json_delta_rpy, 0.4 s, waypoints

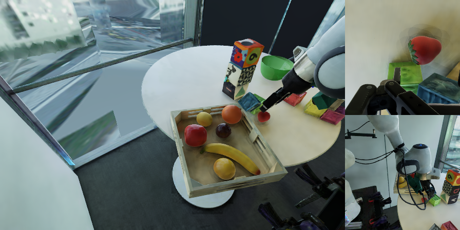R 504 -103 79, 27 1 -96, -2 100 1, 71. Camera 322 446 498, 58 -39 -72, -55 -83 0

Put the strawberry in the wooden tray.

{"arm": {"position": {"x": -3.6, "y": -0.4, "z": -66.6}, "rotation": {"roll": -0.2, "pitch": -0.6, "yaw": 1.1}}}
